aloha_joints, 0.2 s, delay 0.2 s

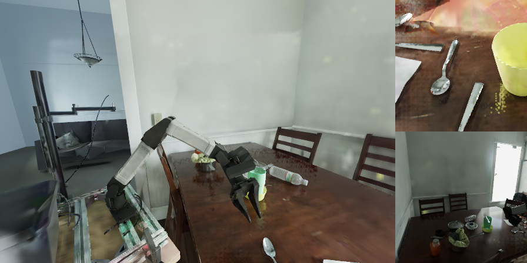R joints -48 132 100 -26 53 65, 275 -470 109, -37 -78 -50, -82 53 -21, 34. Camera -122 -618 482, 70 69 -20, 70 -72 -4
[-0.834, 2.298, 1.749, -0.448, 0.927, 1.133, 0.46]

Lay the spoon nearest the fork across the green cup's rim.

[-0.902, 2.643, 2.203, -0.801, 0.988, 1.525, 0.46]
